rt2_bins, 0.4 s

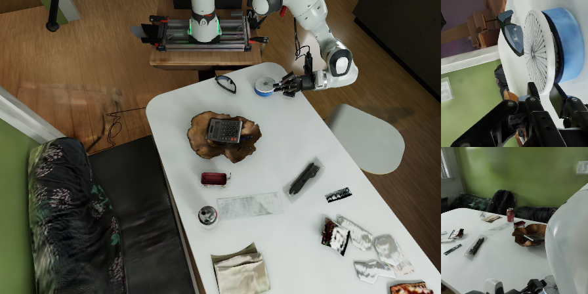R 364 343 53, -2 -97 -26, 21 25 -95, 22. Camera 1101 66 878, -45 1 -89, 1 100 0

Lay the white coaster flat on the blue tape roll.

0 128 132 128 128 128 128 193
